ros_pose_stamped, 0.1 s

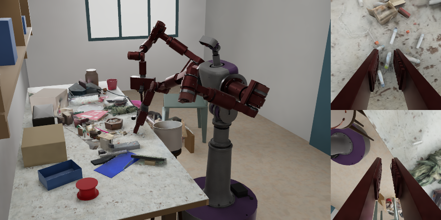R 407 -281 120, 1 0 -100, 82 -57 1, 13. L 531 -25 23, 35 -11 -93, -31 -95 0, 19. Camera 962 1676 790, -32 -88 -34, -94 34 0
right_pose: {position: {x: 0.4069, y: -0.2806, z: 0.1201}, orientation: {x: 0.886, y: 0.464, z: 0.003, w: 0.002}}
right_gripper: {position: 0.0127}
left_pose: {position: {x: 0.5312, y: -0.0250, z: 0.0231}, orientation: {x: 0.970, y: -0.153, z: 0.186, w: 0.028}}
left_gripper: {position: 0.0192}

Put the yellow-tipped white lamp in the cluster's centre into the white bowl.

right_pose: {position: {x: 0.4069, y: -0.2805, z: 0.1203}, orientation: {x: 0.886, y: 0.464, z: 0.004, w: 0.001}}
right_gripper: {position: 0.0131}
left_pose: {position: {x: 0.5322, y: -0.0260, z: 0.0194}, orientation: {x: 0.970, y: -0.154, z: 0.187, w: 0.028}}
left_gripper: {position: 0.0195}
